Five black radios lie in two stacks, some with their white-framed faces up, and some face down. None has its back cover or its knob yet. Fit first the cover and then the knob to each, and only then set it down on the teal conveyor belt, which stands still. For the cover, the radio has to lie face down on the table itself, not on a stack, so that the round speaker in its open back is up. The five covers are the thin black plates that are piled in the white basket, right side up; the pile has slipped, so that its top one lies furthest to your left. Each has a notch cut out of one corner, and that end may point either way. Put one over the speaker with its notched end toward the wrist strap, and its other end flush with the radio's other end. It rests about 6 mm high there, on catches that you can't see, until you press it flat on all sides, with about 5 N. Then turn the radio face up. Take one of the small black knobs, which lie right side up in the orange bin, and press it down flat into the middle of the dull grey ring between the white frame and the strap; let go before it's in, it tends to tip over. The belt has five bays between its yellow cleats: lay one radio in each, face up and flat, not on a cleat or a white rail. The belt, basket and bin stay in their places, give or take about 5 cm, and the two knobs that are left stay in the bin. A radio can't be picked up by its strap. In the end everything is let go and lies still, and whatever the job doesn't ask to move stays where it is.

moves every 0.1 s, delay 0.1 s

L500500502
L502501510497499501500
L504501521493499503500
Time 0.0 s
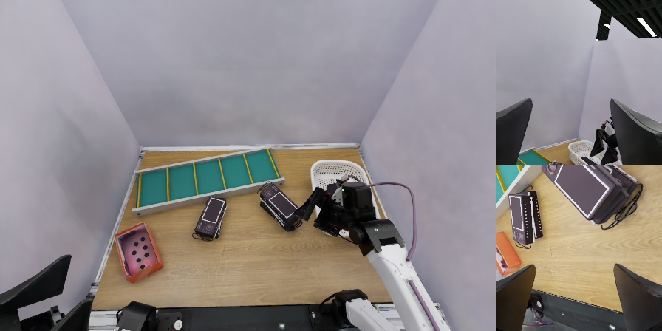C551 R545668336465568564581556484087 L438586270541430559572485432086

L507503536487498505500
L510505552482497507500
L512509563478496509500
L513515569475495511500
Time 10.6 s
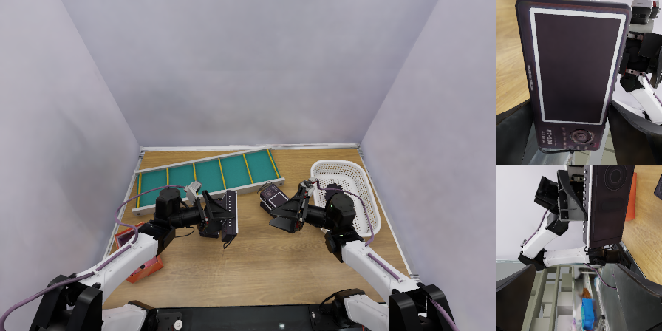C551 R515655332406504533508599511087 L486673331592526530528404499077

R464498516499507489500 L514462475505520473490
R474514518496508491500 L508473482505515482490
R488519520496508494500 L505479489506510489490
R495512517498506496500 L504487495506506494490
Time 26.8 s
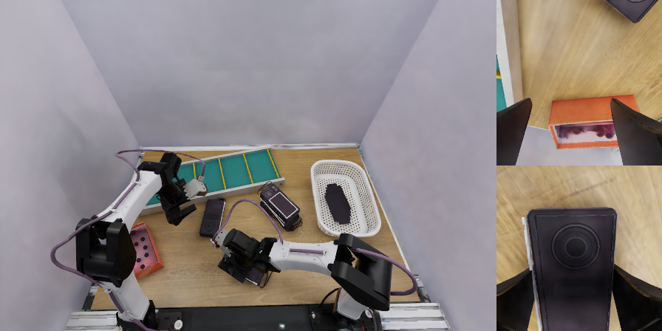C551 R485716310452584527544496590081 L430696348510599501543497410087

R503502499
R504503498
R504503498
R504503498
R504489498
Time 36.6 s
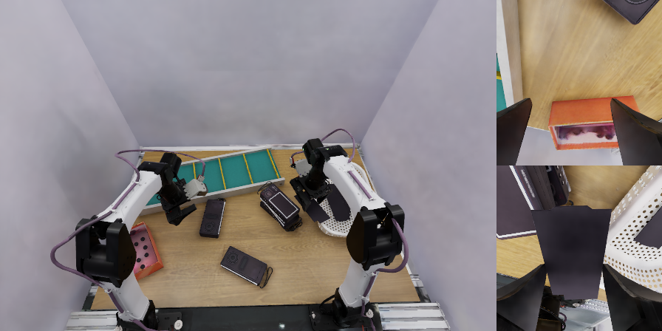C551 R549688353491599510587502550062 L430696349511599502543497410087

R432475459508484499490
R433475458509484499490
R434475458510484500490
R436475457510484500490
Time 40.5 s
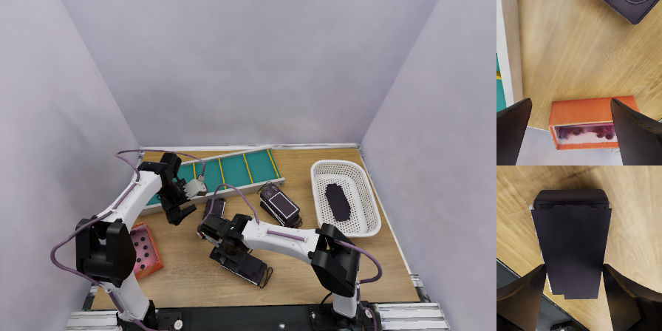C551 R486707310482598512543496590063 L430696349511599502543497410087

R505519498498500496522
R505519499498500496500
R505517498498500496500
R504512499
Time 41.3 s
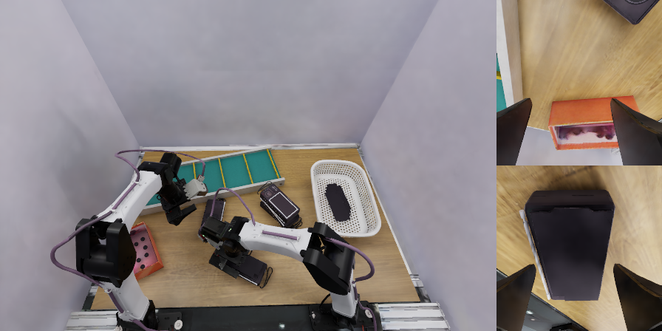C551 R487712310487599510543497590086 L430696349511599502543497410087

R498461501
R500477500500500502460
R503494498500500501460
R504505498500500501460
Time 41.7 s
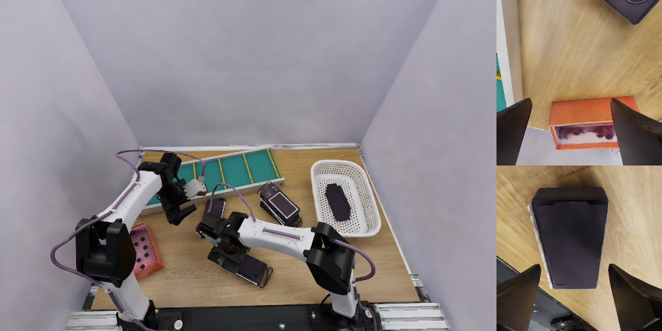C551 R486707310487599510544497590061 L430696349511599502543497410087

R503511498500500502484
R500510500500500503489
R497508501501500503500
R499509500500500501500
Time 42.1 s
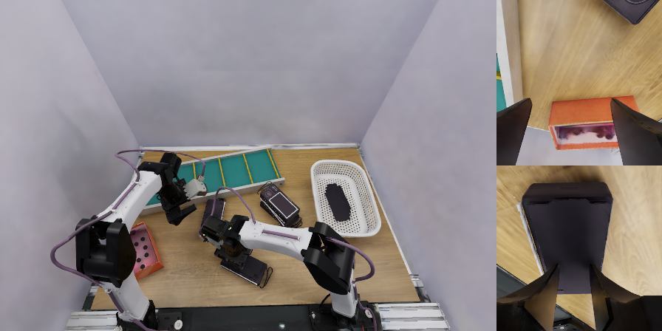C551 R489711310488599509544497590033 L430696349511599502543497410087

R503513498499500499500
R508519495497499496500
R513527493496499493500
R519535490494500490500
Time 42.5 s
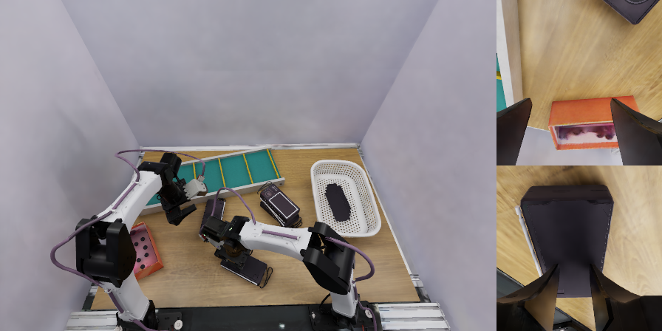C551 R488712310487599510544497590033 L430696349511599502543497410087

R525544487493500486500
R525543487493500486500
R523542488493500487500
R514529492495499492500
R506517496497499496500
R500506499499500500500
R496497501501500503500
R496479501
R496461501
R499435504499505507500
R502412508499511512500
R514416514496524523500
R524426517493535532500
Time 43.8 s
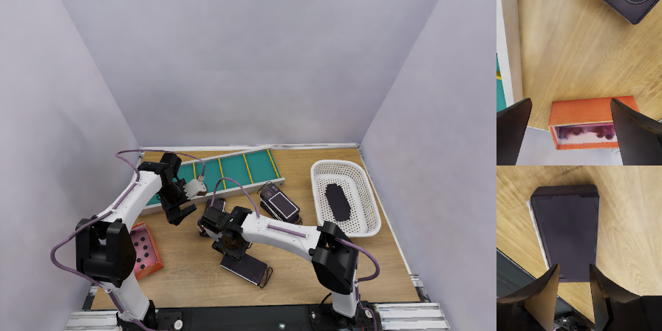C551 R487699313482598510549500587033 L430696349511599502543497410087

R529445518490541539500
R524460518489543542500
R515466520490542547540 L514501494499506500500
R510464523492540550540 L529502487498512500500
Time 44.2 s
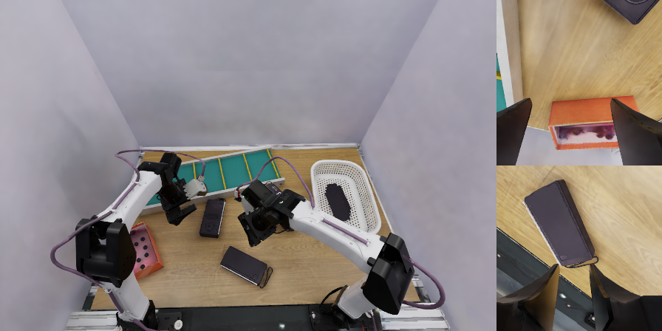C551 R501685322459589517577525558039 L431696348511599502543497410087

R513458528495538554540 L551503477497521500500
R516450531498537557515 L565504468496526500500
R524445531501533560511 L570504463495529500500
R530441530504530561500 L570505462495529499500
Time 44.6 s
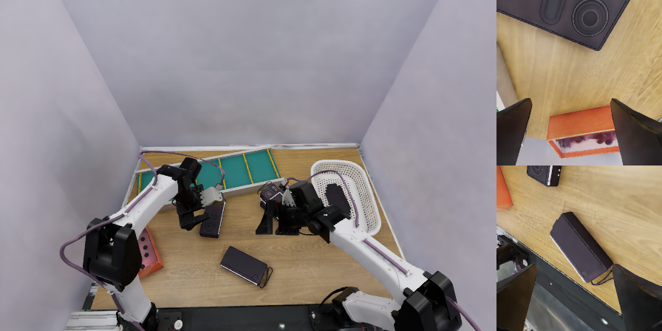C551 R514680331436568537576563516085 L447697343510599498523496403087

R542435525509524561500 L568506460494529499500
R551428519514520561500 L566507459493528500500
R554427510518513554500 L567508458493528501500
R552429500522506546500 L568510460493528501500
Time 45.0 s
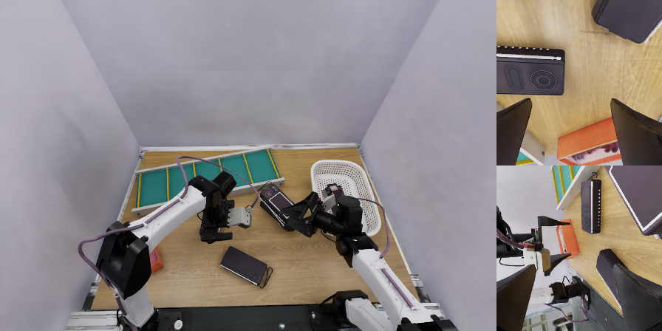C551 R535673342431530566534594493086 L470698331509599492492492401087

R534446492521499532500 L566510460493527501500
R522466489518496522500 L563510460493526501500
R509477486515494512500 L546517464494521502500
R499478486513493505500 L531524467495516502500
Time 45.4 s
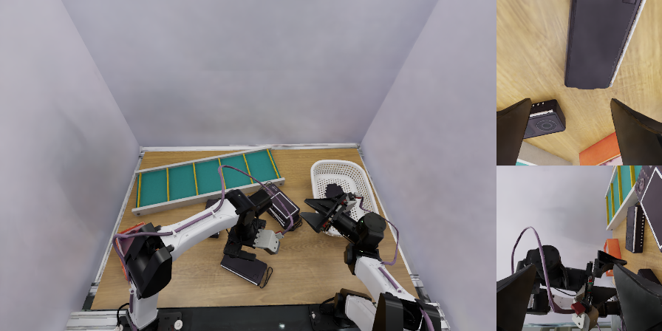C551 R549666344433501574501600499086 L492700318506599485464488407087

R494474488514494500500 L511528476496509502500
R495479491511496499500 L502530485497505502500
R497485494508497499500 L498525494497502501500
R497489496505498499500 L502516499
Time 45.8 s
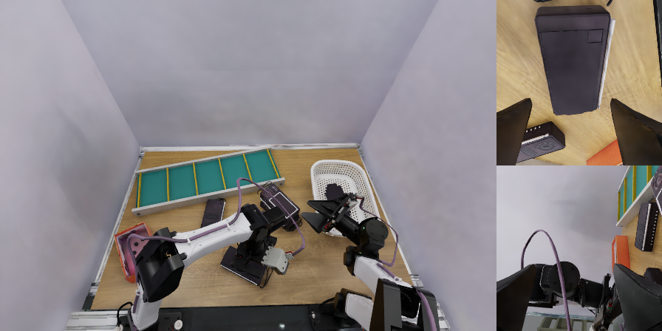C551 R548662342430494572498600507086 L495705310501598481455484412087

R498492497504499499500 L504510502
R499494498 L504508501
R499496500 L502508501
R500498501 L501508500
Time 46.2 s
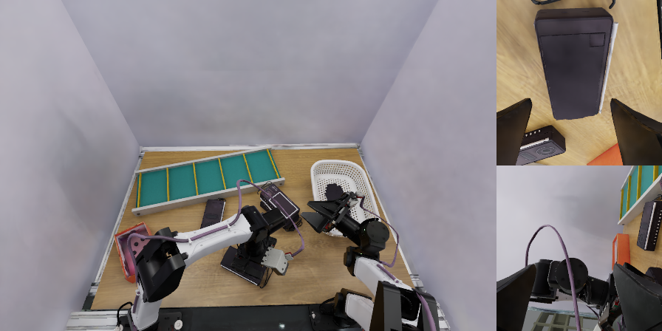C551 R548660340429491570498599511086 L496707310502598482455484412087

L500508500
L500507499
L499506500
L500504500
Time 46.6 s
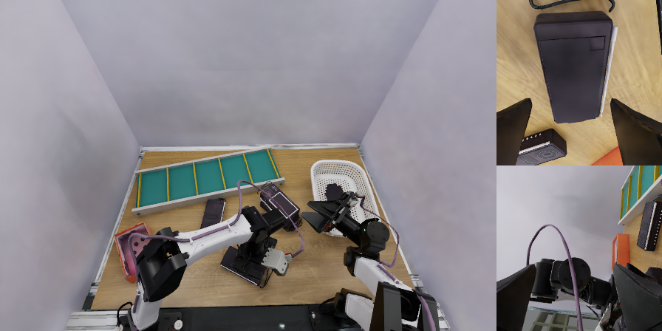C551 R548659340429491570499599511086 L497708310502598481454484413087

hold
hold
hold
hold
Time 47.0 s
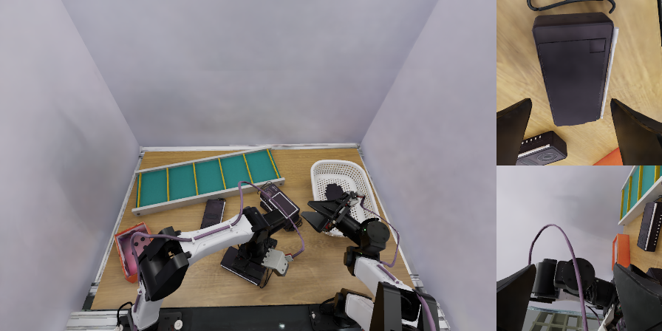C551 R548659340429491570499599512086 L497709310501598480453483413087

hold
hold
hold
hold
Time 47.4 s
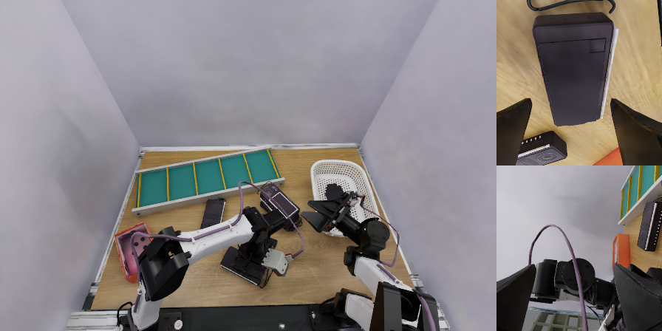C551 R548659340429491570499599511086 L497709310501598480453483413087

L497509497
L495519493500498500500
L495525492
L498523493
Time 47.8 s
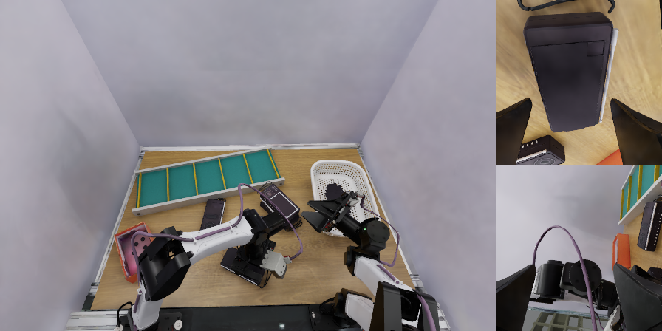C551 R548659340429491570498599511086 L494713308500598479454481413087

L505514499507498495500
L507509501512497492500
L507503502514498492500
L500500500500500500500
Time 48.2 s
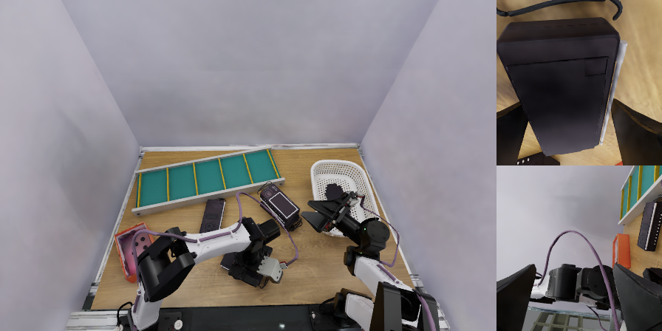C551 R548659340429491570498599511086 L493720307501598481454483413086

L500500500
L501499502
L502499500
L501499500
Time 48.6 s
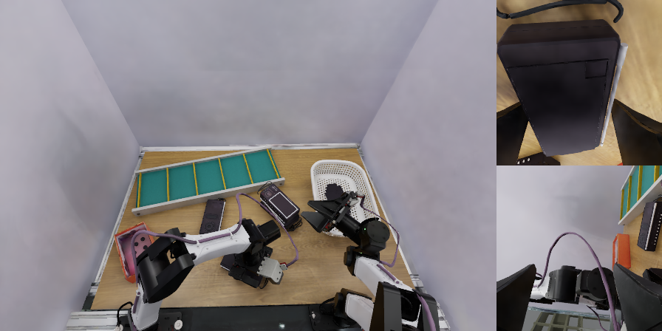C551 R548659340429491570498599511086 L493720307501598482454484413086

hold
L503488502
L504477504
L510458513499499499500
L514444519
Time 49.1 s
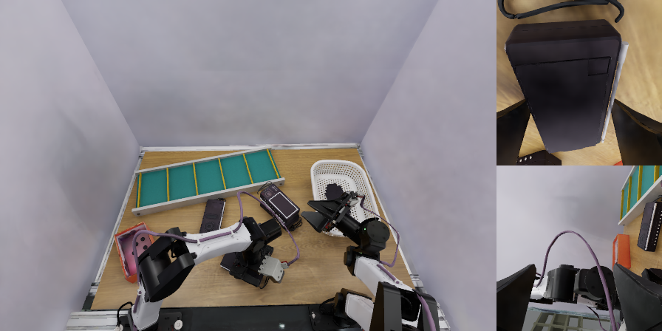C551 R548659341429491570498599511086 L495718308501598481454484413086

L512447519499498500500
L506458514
L492487497496500505500
L486507487496501506500
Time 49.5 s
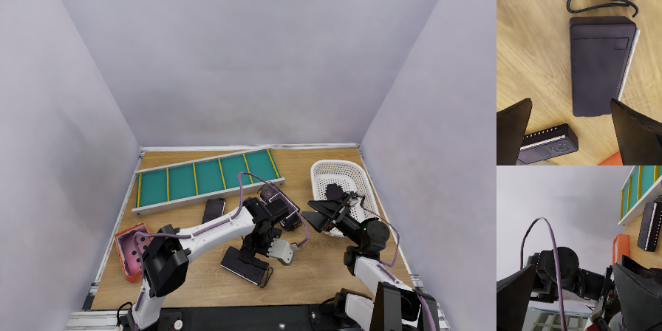C551 R548659341429491570498599511086 L502703316507598483455488411086

L486516484497501504500
L489517486498500503500
L497506493
L505497498502500496500
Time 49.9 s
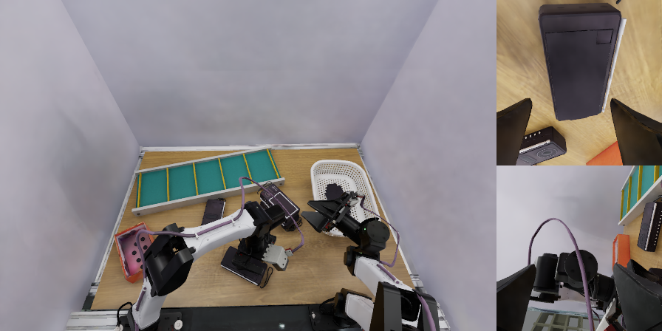C551 R548659341429491570498599511086 L496709312498597477457479412086

L506493499503500496500
L504493498502500497500
L503493497502500497500
L502493497502500498500
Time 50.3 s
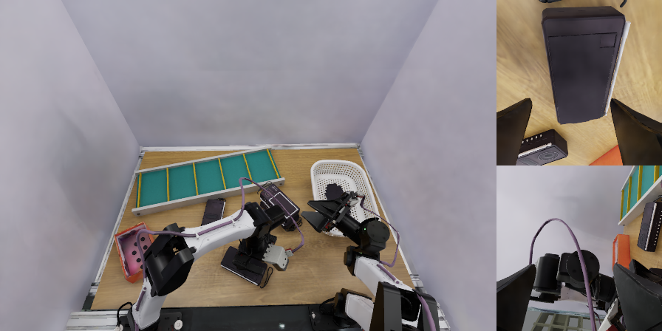C551 R548659341429491570498599511086 L496709312500598478456480412086

L502492497502500498500
L503491499502500497500
L502493500
L500497501
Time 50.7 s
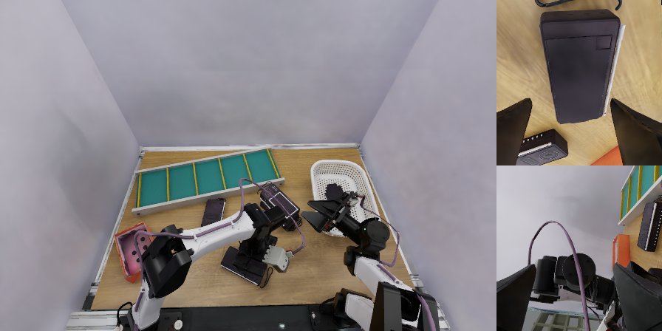C551 R548659341429491570498599511086 L497708311501598479455482413086

hold
L499503500
L499502500
L499502500
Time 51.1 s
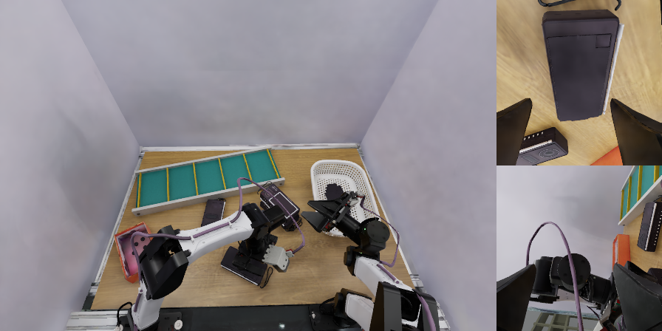C551 R548659341429491570498599511086 L497707311503598480455483412086

L499502500
L499502500
L500502500
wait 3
L499508498
L497514495
L496519492
L497519490
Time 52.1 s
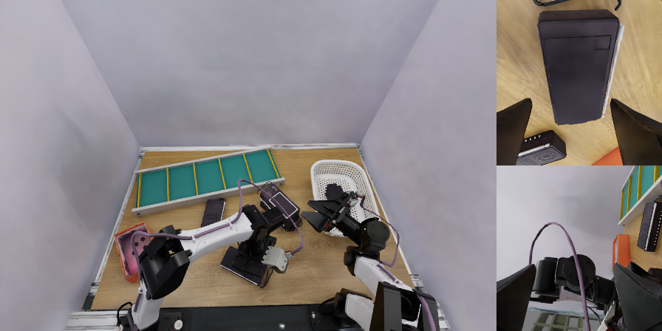C551 R548659341429491570498599511086 L496710310501598479456482412086

L501515492501500499500
L503512493
L505508497502500497500
L505507499502500497500
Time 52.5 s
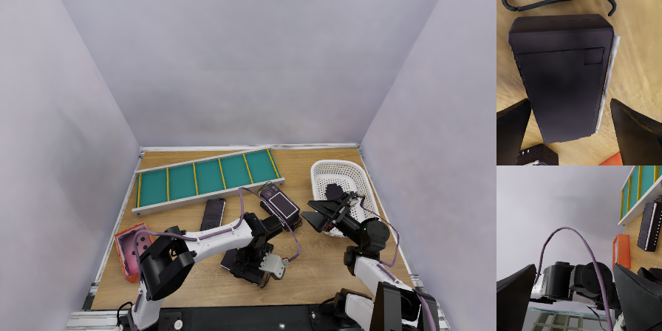C551 R548659341429491570498599511086 L494716307499598478457480412086

L505505500507500495500
L505504501511500494500
L504501501513501493500
L506497504513501493500
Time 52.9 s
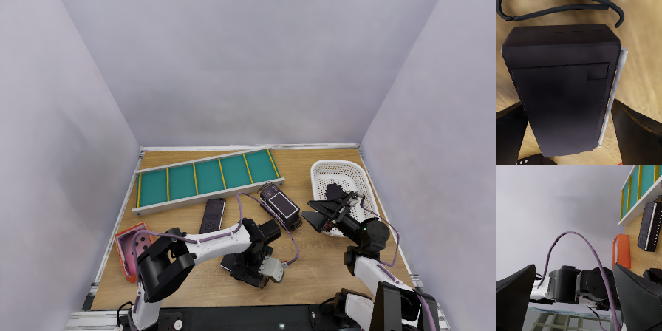C551 R548659341429491570498599511086 L494720307503598482456485411086

L506496505510500495500
L505496505507500497500
L504495505505500498500
L503494505505500498500
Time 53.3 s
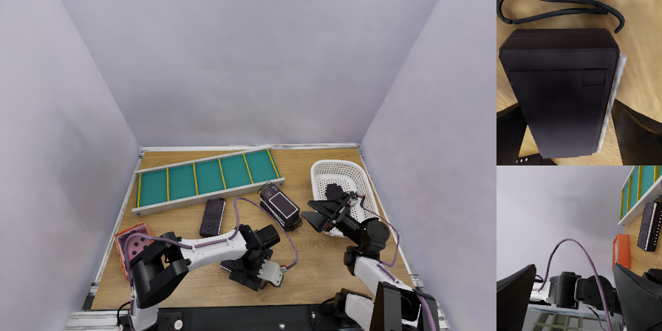C551 R548659341429491570498599511086 L495721306506599488455492411086

L502494505505500499500
L501494505504500499500
L502494504504500499500
L502496503
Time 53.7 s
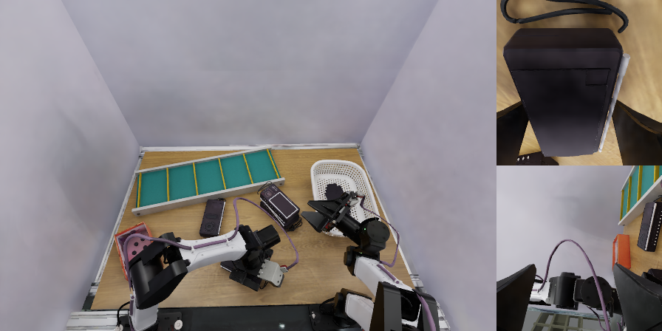C551 R548659341429491570498599511086 L495720307506599490455494411086

L501498502
hold
hold
hold
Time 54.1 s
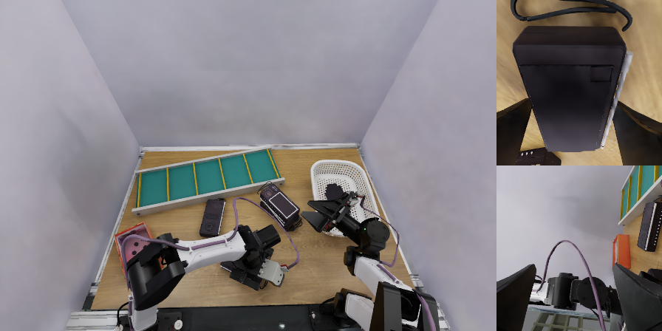C551 R548659341429491570498599511086 L495719308507599493455497411086

hold
L500500500499500500475
L500500500499500500475
L500501500499500500482
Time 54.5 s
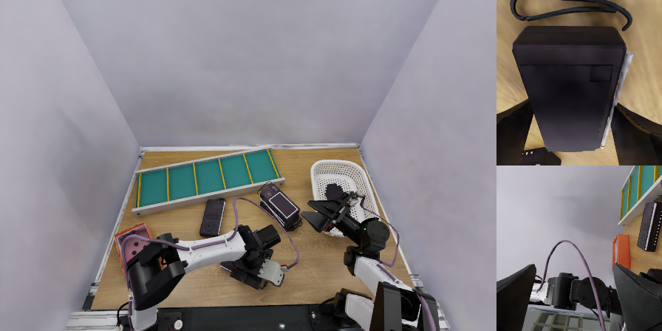C551 R548659341429491570498599511086 L495719308507599493455497411078

L500500500499500500486
L500501500499500500486
L500500499499500500486
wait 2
L500483499
L500466499
L502443503498490494490
L505424508497479487490
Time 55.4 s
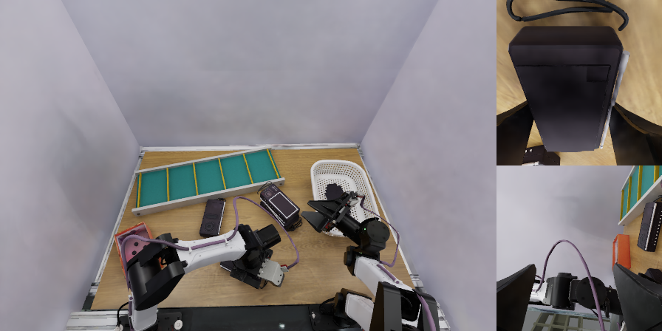C551 R548659341429491570498599511086 L495717307506599492456495411076

L505425512495465478490
L503435515493455474490
L503453514489450472490
L507467513487449471490
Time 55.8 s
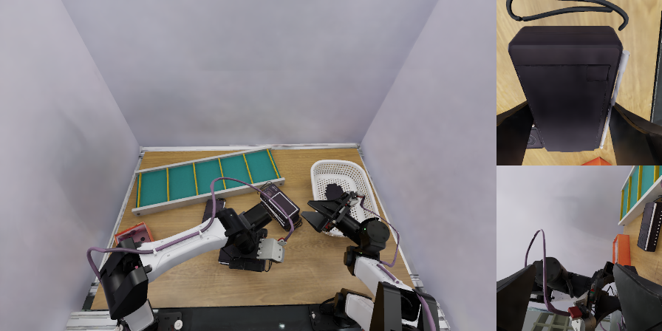C551 R548659341429491570498599511086 L495697311526596495485499401076

L511472513484450468490
L516468517485450464490
L520461522485452459490
L522455525485454455490
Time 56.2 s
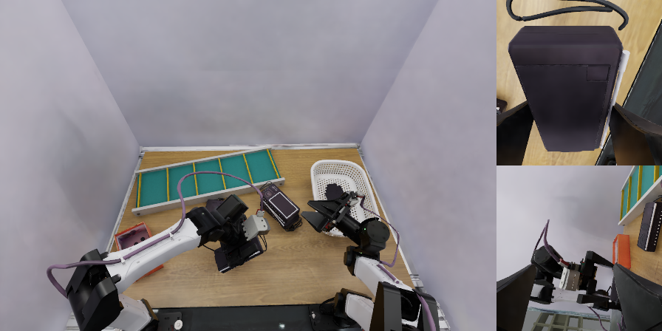C551 R548659341429491570498599511086 L491693312548588501534483407076

L523451527483457452490
L522448528483460449490
R485497496 L521443527482464447490
R471493493502500500500 L519438527482467444490
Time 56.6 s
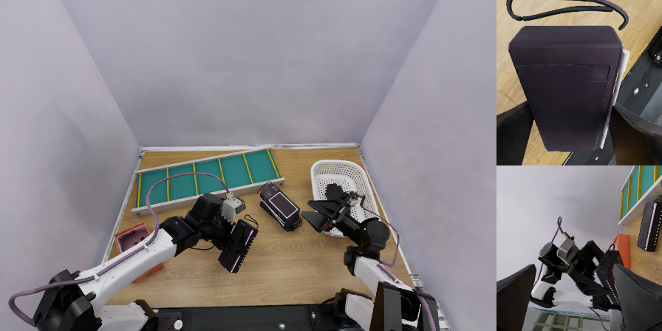C551 R548659341430491570498599511086 L492689317571569516561452437076

R449488486502500499500 L516431527482472441490
R438488482502503497500 L512426526483476438490
R437493482498507493500 L509424523487481440490
R443498487496511489500 L506423520491485443490
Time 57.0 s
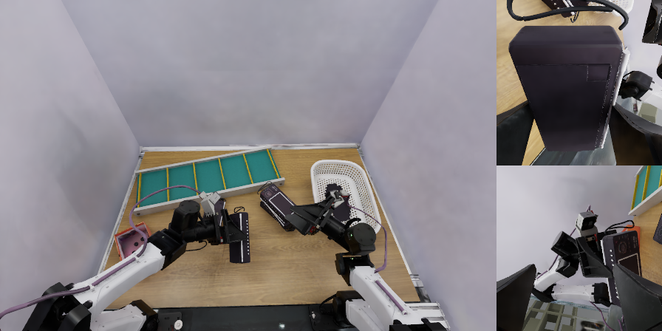C551 R529652332424486563498598520086 L493683322585541532549416476076

R454508498494514488500 L505425515497489452490
R462519504494516488500 L503430513501492460490
R476529510493515490500 L503443510505496471490
R484526510496513492500 L502455508507498480490
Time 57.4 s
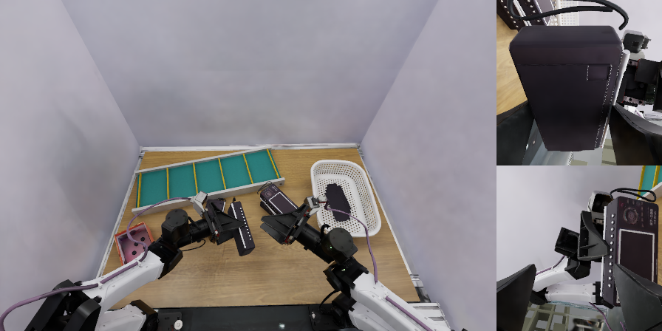C551 R510650324423491564506598520086 L495672325590515541519402494076

R495515511498511496500 L501465506509498486490
R501505508500508499500 L500470505509499489490
R503499504501504500500 L500473504510499491490
R502498502 L500475504509499492490
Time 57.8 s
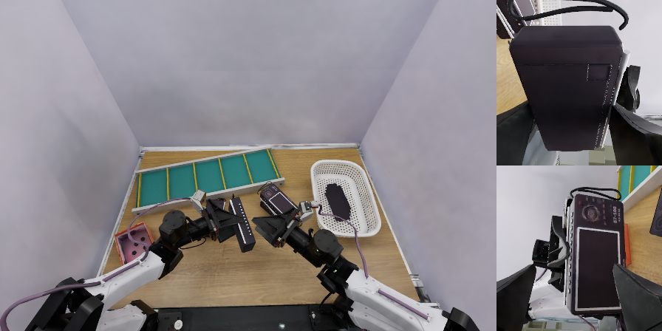C551 R507656327429499570514598515086 L495668326590508542510401496076

L500477504509499493490
L500480503509499494490
L500482503508499495490
L500485502507499496490
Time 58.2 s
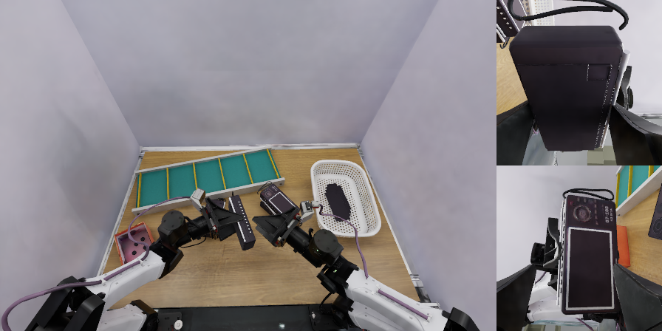C551 R508656327430499571514598515086 L495665327590503542507400493076

L499489501505499497490
R500498499 L499493501504499498490
L499496501
hold
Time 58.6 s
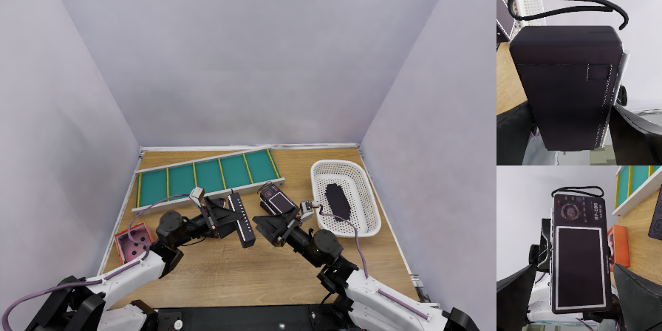C551 R508656327430499571514598515086 L495662327590498543503401487076

hold
L500503500
L500502500
L500502500
L500502500
L500502500
L500502500
L500502500
L500502500
R495505497500499501500 L500502500
R490509495 L500502500
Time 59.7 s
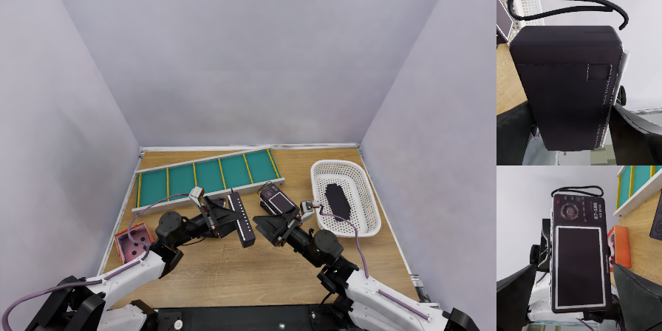C551 R508655327430498571513598516086 L495661327590497543503401487076

R486513493500499502500 L500502500
R486520495 L500502500
R490516498
R493508500
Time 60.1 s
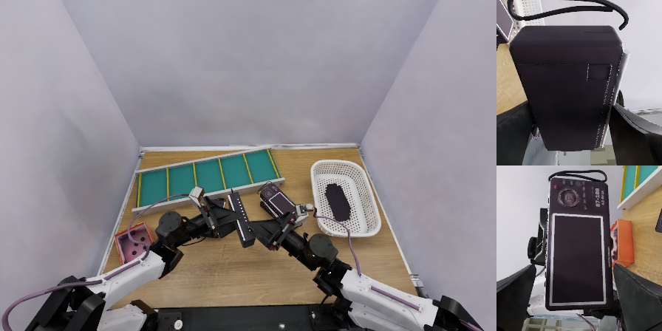C551 R503658324428497569512598517086 L495662327590497543503401487076

R496504502
R499505503
R496504501498500505500
R492504499496499510500
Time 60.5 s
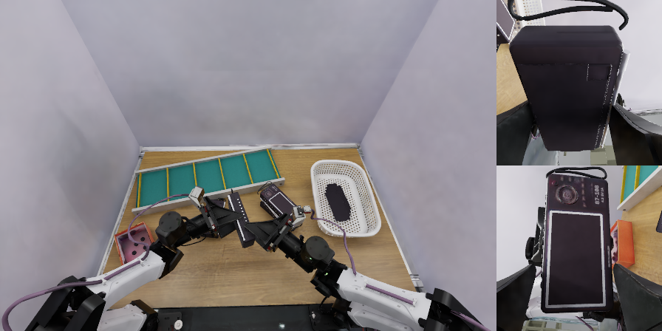C551 R502658324428496570511598517086 L495662327590497543503401487076

R490504497495499512500
R492502496494499513500
R497498498495500510500
R501497501497501508500
